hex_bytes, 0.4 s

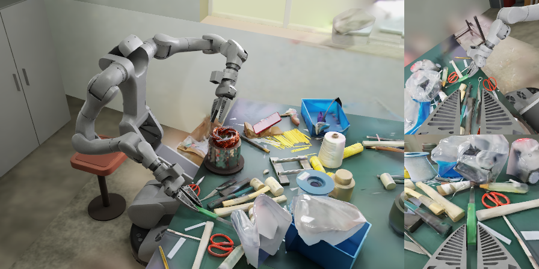R -20 1174 1167, 71 57 -41, -50 0 -87, 21. L 65 910 1453, -29 65 -71, -64 42 64, 43. Camera 1226, 0 56 83, 100 0 0

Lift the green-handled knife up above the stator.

8387C96EB92B805733FFF800800800800800800A22
